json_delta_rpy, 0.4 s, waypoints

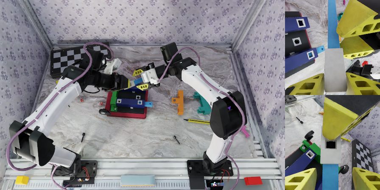R 318 21 243, -12 92 -37, 72 34 60, 43. L 284 67 251, 18 -75 -63, -25 -66 71, 22. Camera -170 -2 953, 50 0 -86, 0 -100 0

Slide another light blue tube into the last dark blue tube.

{"right": {"position": {"x": 7.5, "y": -0.6, "z": -15.0}, "rotation": {"roll": -1.2, "pitch": 1.0, "yaw": -1.8}, "grip": 0.47}, "left": {"grip": 0.10}}
